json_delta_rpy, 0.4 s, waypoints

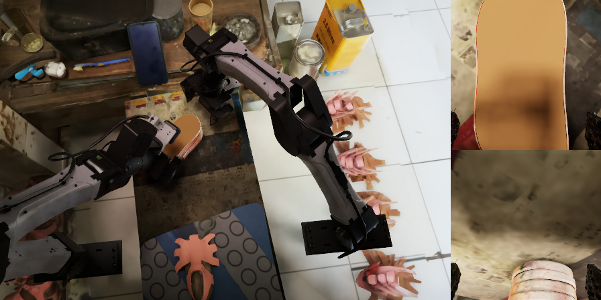R 360 -1 36, -19 31 -93, -80 -60 -3, 93. L 245 96 64, 40 -39 -83, -68 -73 1, 93. Camera -48 -40 933, 31 -1 -95, -10 -100 -2

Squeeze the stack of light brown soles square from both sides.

{"right": {"position": {"x": -40.2, "y": 32.3, "z": -15.6}, "rotation": {"roll": -1.2, "pitch": 1.8, "yaw": 5.8}, "grip": 1.00}, "left": {"position": {"x": 8.2, "y": -7.8, "z": -29.0}, "rotation": {"roll": 2.5, "pitch": 2.8, "yaw": 0.1}, "grip": 1.00}}
